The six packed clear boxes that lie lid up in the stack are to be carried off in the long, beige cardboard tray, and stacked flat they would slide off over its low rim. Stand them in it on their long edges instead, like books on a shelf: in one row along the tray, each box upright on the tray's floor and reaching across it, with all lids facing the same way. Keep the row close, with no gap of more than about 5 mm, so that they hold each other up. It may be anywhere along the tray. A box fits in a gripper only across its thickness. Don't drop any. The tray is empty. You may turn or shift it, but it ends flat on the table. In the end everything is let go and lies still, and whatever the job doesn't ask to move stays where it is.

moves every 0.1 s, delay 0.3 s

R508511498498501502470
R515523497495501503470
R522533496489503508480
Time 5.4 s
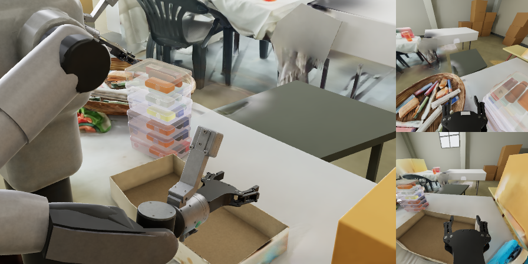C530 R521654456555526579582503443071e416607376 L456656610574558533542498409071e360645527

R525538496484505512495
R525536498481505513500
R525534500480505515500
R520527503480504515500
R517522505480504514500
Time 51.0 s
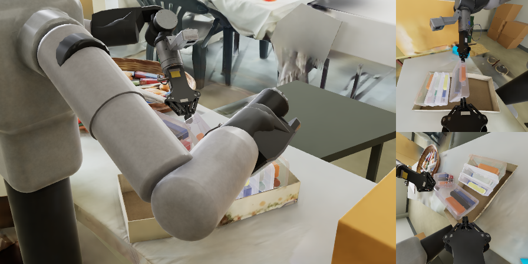C530 R511663488471577557569559457000e497601378 L495662526527565429409493458000e395622570

R491491507503499502500 L499496489498502500500
R491491507504499503500 L499496489498502500500
R492491507504499503500 L499495489498502499500
R492491508504500502500 L500495489498502499500
R492491508503500502500 L500495489498502499500
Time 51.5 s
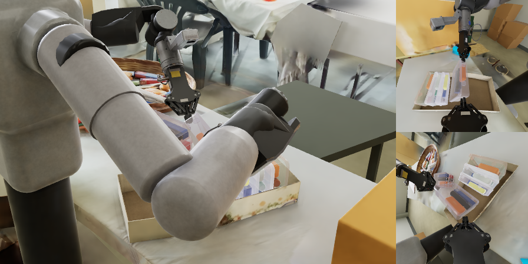C530 R510663488471577557569558457000e497601378 L495662526527565430409493458000e395622570

R492491508503499502500 L500495489498503499500
R492491508504499502500 L500495489498503499500
R492491507504499503500 L500496489498502499500
R492491507504499503500 L500496489498502499500
R492491507504499503500 L499496489498502499500
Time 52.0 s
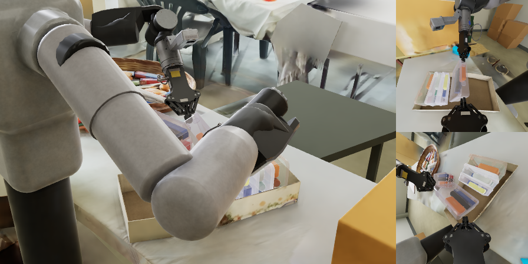C530 R511663488471577557569558457000e497601378 L495662526527565430409493458000e395622570

R492492507503499502500 L499496489498502499500
R492492507503499502500 L499496489498502500500
R492491508503499502500 L499496489498502500500
R492491507503499503500 L500495489498502499500
R492492507504499503500 L500495489498502499500
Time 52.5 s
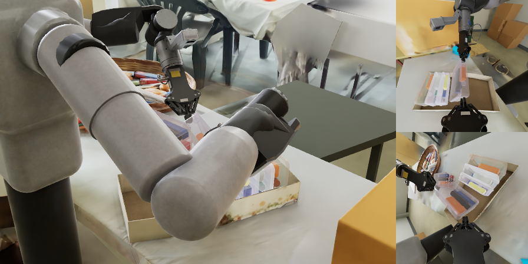C530 R511663488471576557569559457000e497601378 L495662526528565430409493458000e395622570

R492492507504500503500 L500495489498502499500
R492492508503500502500 L500495489498502499500
R492492508503500502500 L500496489498502499500
R492491508504499502500 L500496489498503499500
R492491507504499502500 L499495489498503499500
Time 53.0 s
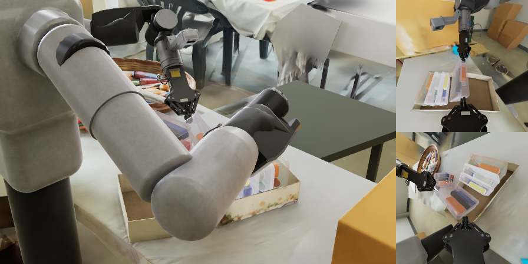C530 R510663488470576557568559457000e497601378 L495662526527566430409493458000e395622570

R492491507504499502500 L499496489498502499500
R492491508504499502500 L500496489498502499500
R492491508503499503500 L500496489498502500500
R492491508503499503500 L500496490498502500500
R492491508504500502500 L500495489498502499500
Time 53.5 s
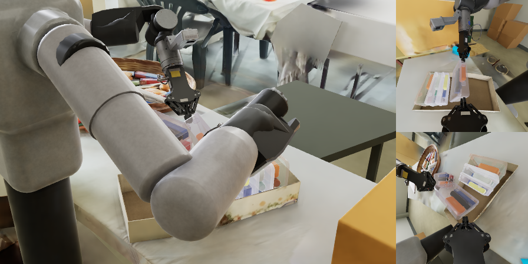C530 R510663488471577557569559457000e497601378 L495662526527565430409493458000e395622570

R492492507504500502500 L499496489498502499500
R492492507504499502500 L499496489498502499500
R492491507503499502500 L499496489498502499500
R492491508503499503500 L500496489498502499500
R492491508503499503500 L500496489498502499500
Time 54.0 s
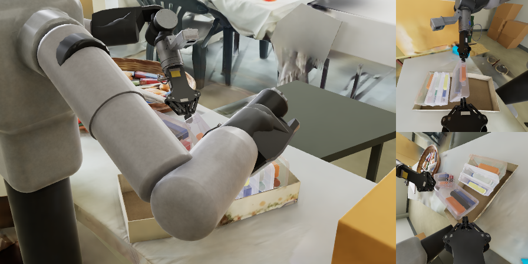C530 R510663488471576558569559457000e497601378 L495662526527566430409493458000e395622570

R492491508504499502500 L500496489498502499500
R492491507504499502500 L499496489498502499500
R492492507504499503500 L499496489498502499500
R492491508504500503500 L499495489498502499500
R492491508504500503500 L500495489498502499500
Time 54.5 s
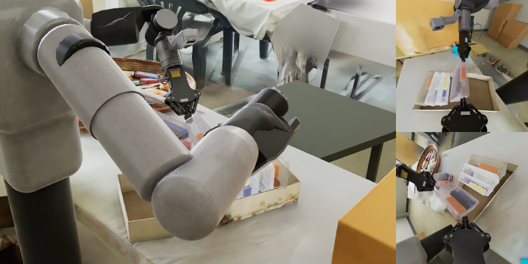C530 R511663488471577557569558457000e497601378 L495662526528566430409493458000e395622570

R492492508503499502500 L500496489498502499500
R492491508503499502500 L500496489498502500500
R492491508504499502500 L499496489498503500500
R491491507504499502500 L500496489498503499500
R491491507504500503500 L500496489498502499500
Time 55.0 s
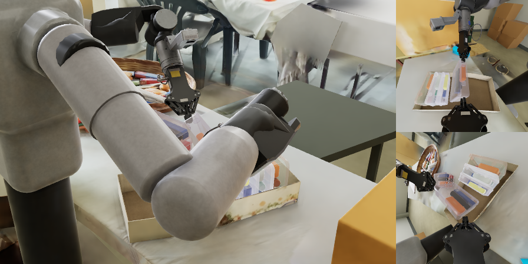C530 R511663488471577557569558457000e497601378 L495662526528566430410493458000e395622570

R492491508504499503500 L500496490498502499500
R492491508503499502500 L500496490498502499500
R492491508503499502500 L500496489498502499500
R492491508504499502500 L500496489498502499500
R492491508504499503500 L500496489498502499500
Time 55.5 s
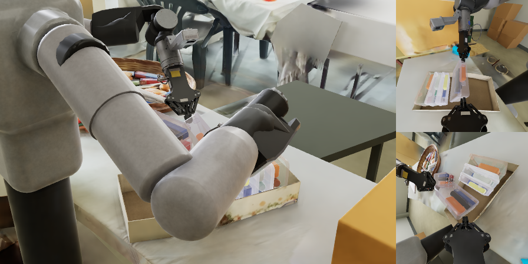C530 R511663488471576557569559457000e497601378 L495662526527566430409493458000e395622570

R491491507504500503500 L500496489498502499500
R494499509502500505500 L501504490496502502500
R497506510501499507500 L502513490495502504500
R501519512501499508500e507518516 L504527491495502505500
R503528514502500508500e506520519 L505537493495502505500e519497497
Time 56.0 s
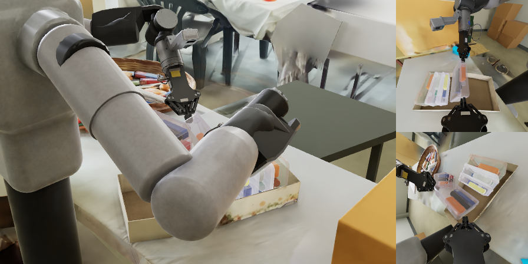C530 R511664488470576557568559457000e497602379 L495662526527565429409492458000e396622570

R504529515502500505500 L508539494497502503500e521495498
R504525517504500503500 L510534498
R507515517504500503500e507508515 L513521498
R508507517504500503500e511501514 L516512498
R507501514504500501500 L513506495e519492498
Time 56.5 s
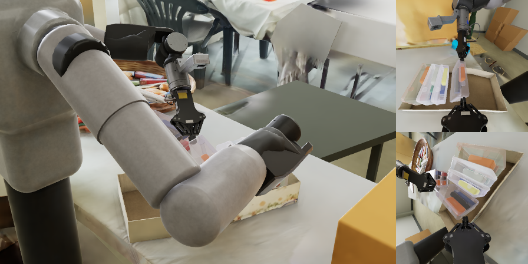C530 R514679490464576554564562455000e500611386 L498679527522564427410484459000e403621568

R502501512503500501500 L508505493e514491501
R497500512504500502500 L503504494
R496499510504500502500e507494504 L502503494
R500500504503499502500e508489502 L501502500
R500500500500500500500 L500500500500500500500
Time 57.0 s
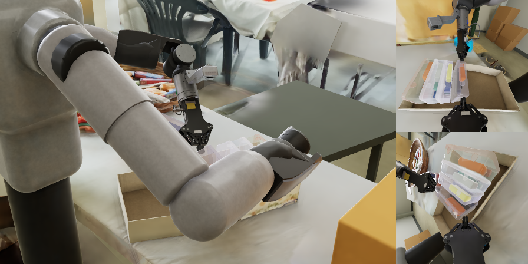C530 R519687492464576555563563455000e503613391 L503686529522564426410484460000e411620566

R500500500500500500500 L500500500
hold
hold
hold
Re496506500
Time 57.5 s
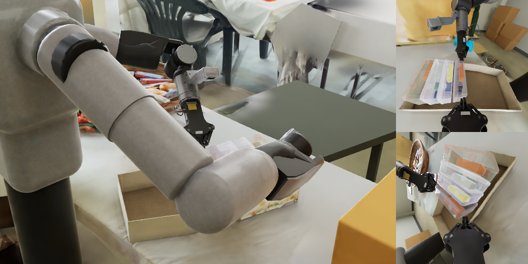C530 R520688492464575555563564455000e504610391 L503687529522564426410485460000e412619566

Re496506500
hold
hold
hold
hold
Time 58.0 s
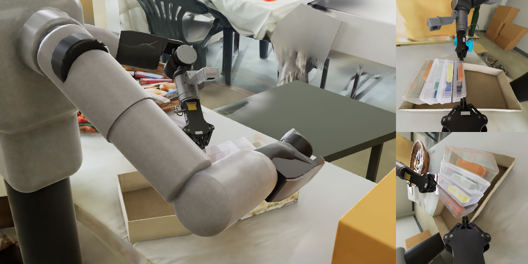C530 R520688492464575556563564456000e504612391 L503687529522564426410485460000e412619566

R503499500 L501500502
R505500499 L503500504
R508499494 L501498509
R508498489e506485496 L498495513
R507487486e506476490 L491493517e490487514
R505476484 L485491518501498499500e481485519
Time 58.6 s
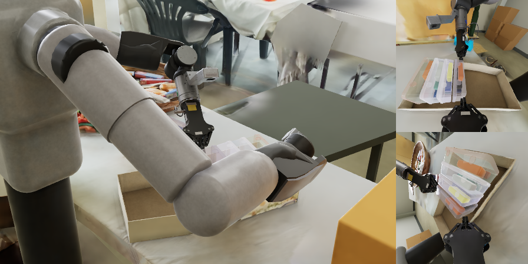C530 R521687492463574556563565456000e504611391 L503687530521564426410484460000e411619566

R499471492501498493500 L474492525508495496500
R494472497503496489500 L469489527511490493500
R483478510506492484500 L461489529513486490500
R478485520508491479500 L458489530516484488500
R468493534510490478500 L453491531517483488500
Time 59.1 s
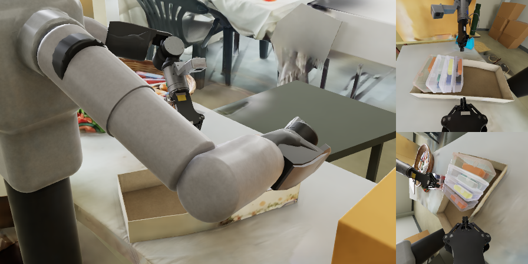C530 R521677488466574557566562458000e505602386 L496684539529567431412491454000e399614573

R465499542509489478500 L452492531516483488500
R459504551510489479500 L451496532516483489500
R460506558512489479500 L452498532516483488500
R459510560511489480500 L453501529516483488500
R461512561511490480500 L453504527516483490500
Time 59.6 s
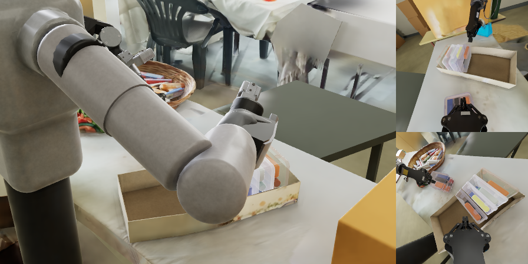C530 R510672504487576564591534478000e504603386 L477679557562570465432526432000e360604578

R465513559510491483500e485547544 L457507523513485491500
R469516556508492486500e484541546 L462509521512486492500
R476516547504496492500 L469512517508491496500
R481514540502498497500 L475512512503496498500
R492507523 L487506510
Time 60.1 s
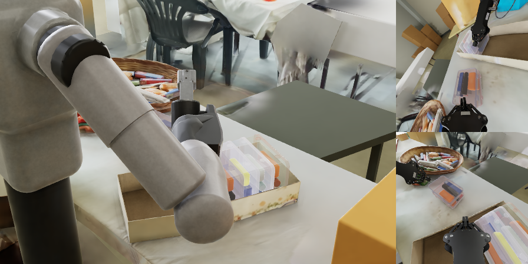C530 R494679535502566575600498499000e500626404 L457679575582557507465559428000e341590572

R499502507 L495503504
R503500500
R503500500
R503500500
R503501500
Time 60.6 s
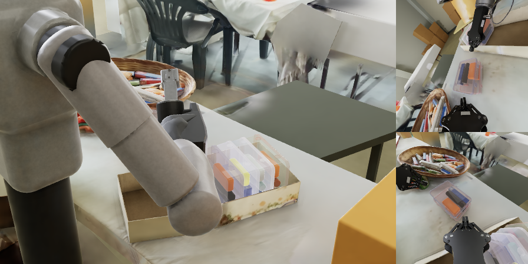C530 R488683548502564577600494502000e497634417 L449682579583553514471564429000e339589571

R503501500
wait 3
R498511500499502500500 L500511503500502500500
R494522501500504500500 L499522506500504500500
R490527501 L499527503
R491527500 L500526500
R492516503 L504516494
R488507504 L507507492
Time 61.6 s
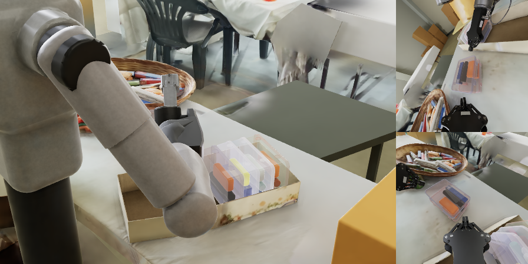C530 R488688548506564577600492498000e495636418 L449687581584553512469565430000e341592572

R487501507 L510502491
R487502507 L512500489
R489501506 L510499491
R489501505 L509498492
R487490500499499503500 L508489489496501501500
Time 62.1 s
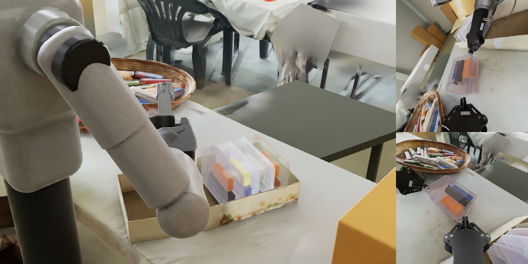C530 R485693551506564577600493498000e493638420 L452693579583554512469564430000e343597572

R486481494498499505500 L507479485493502502500
R485468490497500509500 L509465483487505504500
R484462486495500512500e494503493 L510459481482506507500
R486457483495500513500e492504493 L515452482482506508500
R486457480494501515500 L516452480481507509500
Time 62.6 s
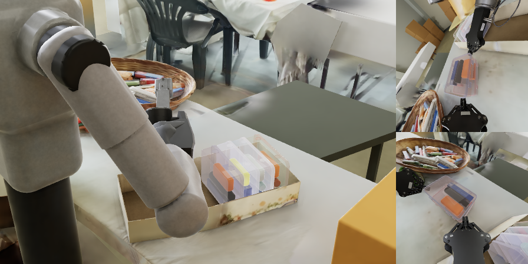C530 R484690549507568573600495496000e492639421 L451690577579560508465557426000e342594572

R491458477495502515500 L520453475481507509500
R493460475496502515500 L522457472482506510500
R500467470496502515500e512488482 L528463465481507511500
R505471466496502515500e527475473 L532466461481507511500
R514476460496502514500 L539470452481508511500
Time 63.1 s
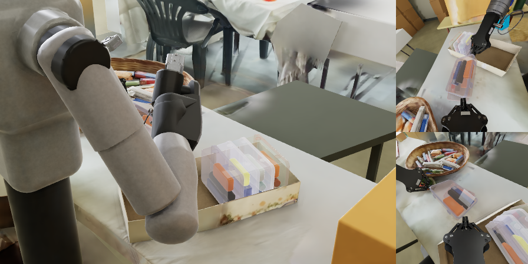C530 R482672537493577564598516490000e489639416 L454673568562576480450519416000e342586573

R518479456497502514500 L542475447481508512500e559543516
R519486451497502515500e517454448 L545480442481508513500e570542513
R519490448496502516500e516443446 L545484440481507513500
R520494448496502516500 L543488438482508514500
R520497450497502515500 L540492438482508515500
